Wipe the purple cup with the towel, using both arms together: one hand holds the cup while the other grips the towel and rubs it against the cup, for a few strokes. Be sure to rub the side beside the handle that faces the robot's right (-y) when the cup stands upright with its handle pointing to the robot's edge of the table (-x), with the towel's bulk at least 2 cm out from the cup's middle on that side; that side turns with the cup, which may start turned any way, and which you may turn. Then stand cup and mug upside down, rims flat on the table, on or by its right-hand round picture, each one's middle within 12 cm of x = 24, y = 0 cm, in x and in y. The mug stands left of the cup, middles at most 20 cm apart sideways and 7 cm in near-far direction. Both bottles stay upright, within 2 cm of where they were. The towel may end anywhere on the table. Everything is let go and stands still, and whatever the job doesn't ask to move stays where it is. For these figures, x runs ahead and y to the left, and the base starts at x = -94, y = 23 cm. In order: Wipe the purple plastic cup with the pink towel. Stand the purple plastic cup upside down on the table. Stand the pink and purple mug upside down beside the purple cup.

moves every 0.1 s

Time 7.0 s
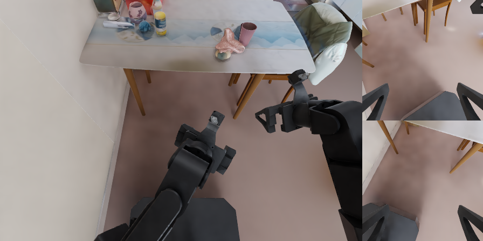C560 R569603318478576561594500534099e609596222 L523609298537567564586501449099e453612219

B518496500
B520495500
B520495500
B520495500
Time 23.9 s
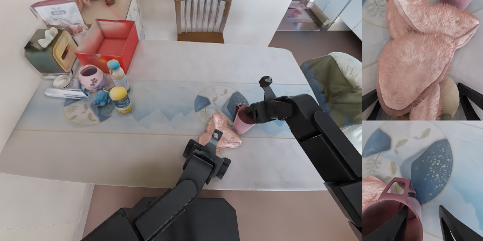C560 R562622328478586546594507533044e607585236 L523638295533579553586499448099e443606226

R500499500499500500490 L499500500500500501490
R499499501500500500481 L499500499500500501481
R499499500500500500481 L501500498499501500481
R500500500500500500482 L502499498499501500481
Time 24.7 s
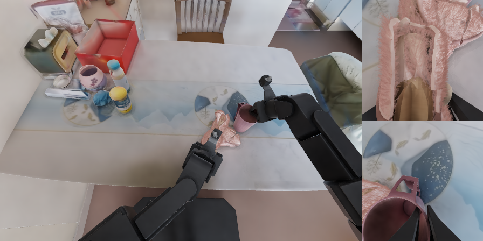C560 R562621329478586546594507533011e607585236 L522639296532579553586500449045e443606227

R501500499499500500495 L501499497500500500481
R501500499500500500495 L502499497500500499481
L502499498499500499481
L501499498499500500490
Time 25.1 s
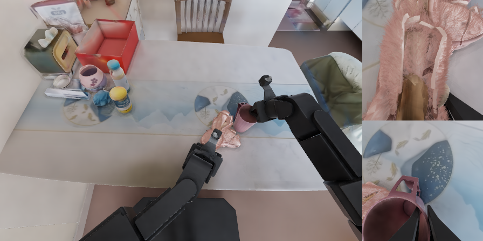C560 R562621329478586546594507533011e607585236 L522639296532579553586500449041e443606227

L501499499500500500490
R500477500 L490481497500500500490
R500455500 L479464495
R495442506505500506491 L471448502504501498490
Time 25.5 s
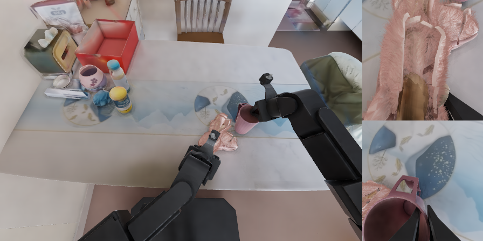C560 R561615327476588542594510533011e608585237 L517634291531582548585499448041e440606225

R495439513508502511491 L470439512508501497490
R495463508506503512491e506493504 L475443518509501496490
R492481506505503512491e505496499 L478448523510502496490
R495490503503502510491 L478454524510502497490
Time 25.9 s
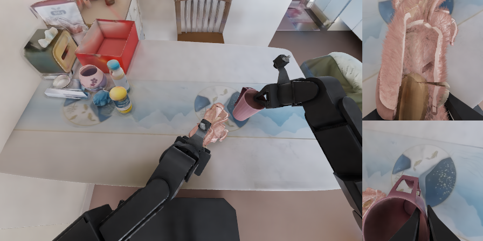C560 R558602330464579549592524530010e609584238 L509618293535579551583500444040e430604228

R492493503502502511491 L477456524510503497490
R495495504502503512491 L478456525511504497490
R491498502502503513491 L477456527512504498490
R494501502501504512491 L477456526511504498490
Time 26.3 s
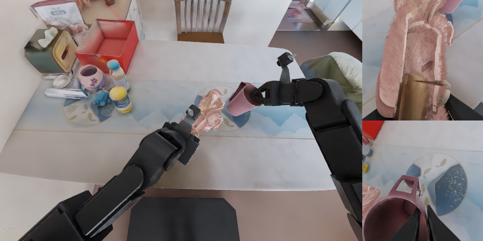C560 R555600331453570553588538528010e607586236 L502607299541573554578503437039e421600234

R494501502501503513491 L477456525511504498490
R494499504501503513491 L478455525512503497490
R495501504501504512491 L478455524512503497490
R494500504501504513491 L478455523511504497490
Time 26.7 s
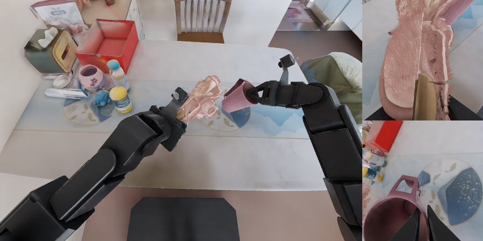C560 R551599333443559557581552527010e603589234 L496596305547568557573506432035e411595241

R494501502501503513491 L477456524512504498481
R495501503501504512491 L477455524512504498490
R495501503501504513491 L478456521511504498490
R494500503501503513491 L478455522512503499490
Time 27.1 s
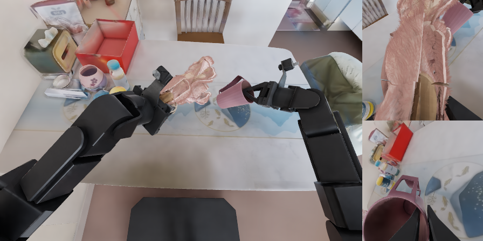C560 R548599334435547560571565526010e597593231 L488584312553561559568511427033e402588246

R494501504501504514491 L486467515509502499490
R492500505502505517491 L493479510507500499490
R490501504501505519491 L499486504504500498490
R490502504501504519491 L499487503503499499490
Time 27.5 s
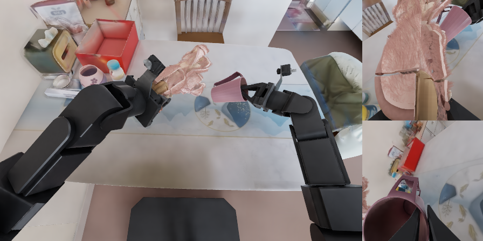C560 R543597336429527565554580527010e590597229 L486580314554558561567514427031e399585248

R492502505501504518491 L499487503503499499490
R493502506500505518491 L500486503504500498490
R492502505501505519491 L499489503503500499490
R491502505501505519491 L499493503
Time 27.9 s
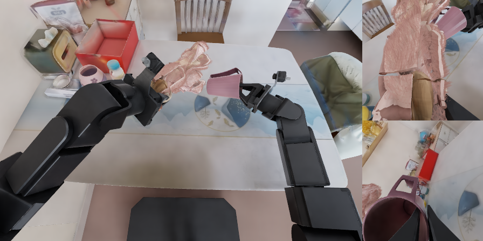C560 R539596338428505569533590528010e581601228 L486578314554557562567515428030e399585248

R493505504500505517491 L499495502
R494503503500504514491 L499497501
R495503503500503512491 L499498500
R496501503501503512491
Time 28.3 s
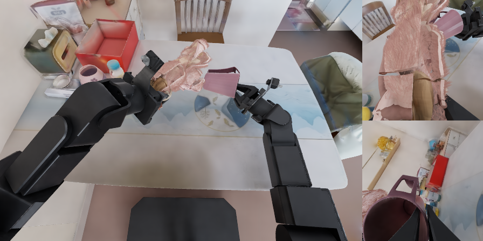C560 R536596339431490572516594529010e573604228 L486578315554556562567515428030e399585248

R496502504500503512491
R495501504500503512491
R497501503501502508491
R499501502500502504491 Le503502498
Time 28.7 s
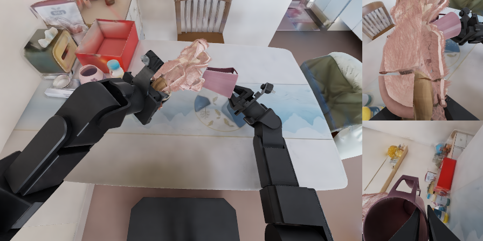C560 R533596340434480573505595530010e568605228 L486578315554556563567515428030e399585248

R503500502 Le503502498
R502498502
R501498501 L502501499
R501498501 L502501499
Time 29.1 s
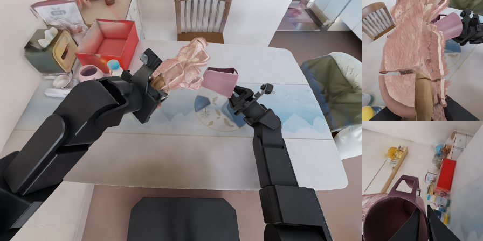C560 R534597340435480574504595530010e568605228 L485577315554556563568516428029e399585248

R501498501 L502501499
R501498501 L502501499
R501498501 L502501499
L502501499
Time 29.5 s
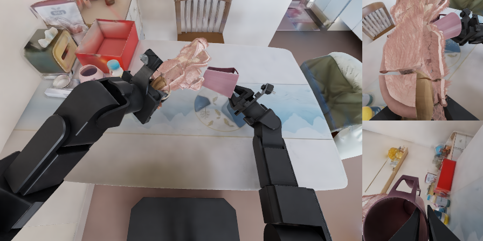C560 R534597340436480574504595530010e568605228 L486577315554556563567516428029e399585248

hold
hold
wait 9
L513499507
L526499514
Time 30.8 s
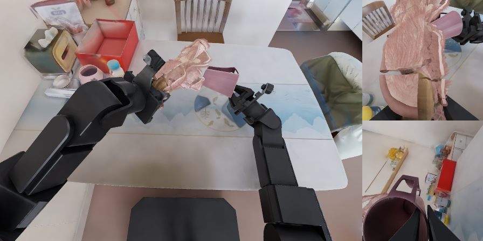C560 R534596341436480574504595530010e568605228 L488578316553556563568516428029e402586249

L537497519
L533503521
L529512521
L521513515
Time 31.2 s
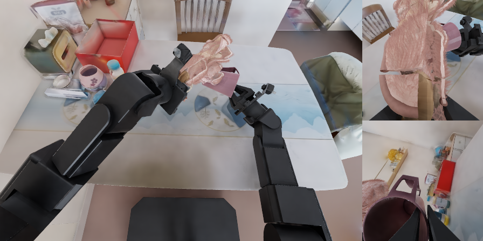C560 R535597341437480575504596529010e568605228 L501580322554556563567515428029e414590257

L513519513
R497499499 L506526515
R497499499 L508525507
R498500499 L513515498497499502490
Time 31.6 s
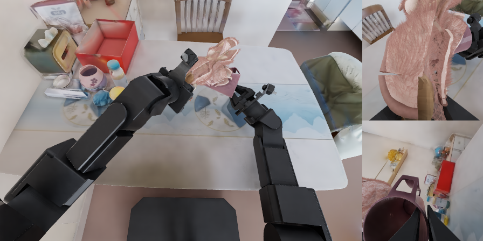C560 R535597341437480575504596529010e568605228 L504585327554554565569517429029e417591258

R498499499 L527506488
R498498499 L534505485
R499498499 L531505485498502500490
L523506489
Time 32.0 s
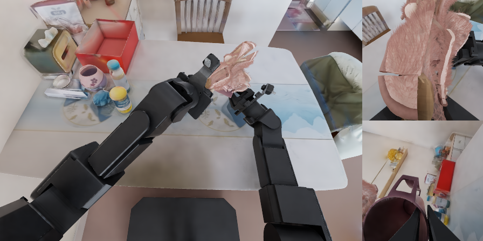C560 R534597341436480575504596529010e568605228 L515585322555554564568516428029e426594259

L502508498
R502498500 L489507505
R501499500 L475508511
L461511517
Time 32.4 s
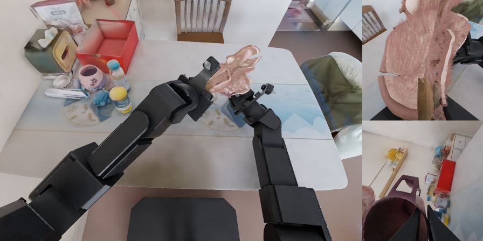C560 R534597341436480574504596529010e568605228 L514586323557554562566514426029e425594259

L461510518500497503490
L469508516499497502490
L489505507
L501504502
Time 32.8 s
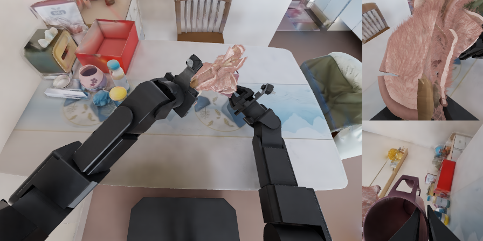C560 R534597341436480574504596529010e567605228 L506588326555555563567515428029e419592258

L516502496
L530500490
L532501487e528510500
L524504489e521507498
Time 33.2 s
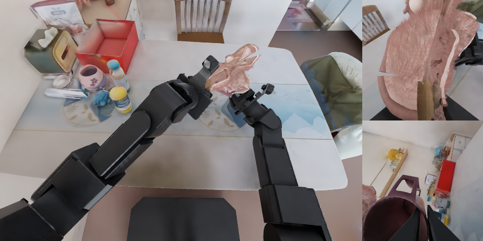C560 R535597341437480575504596529010e567605228 L515586323555554564568515428029e426595258

L502508498
L489509504
L475510511
L461512517499499503490
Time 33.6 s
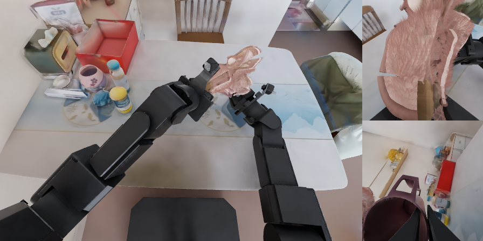C560 R535597341437480575504596529010e567605228 L516587322558554561566513426029e426595258

L460511519500497504490
L467510516500497503490
L489505508
L500504503499498502490
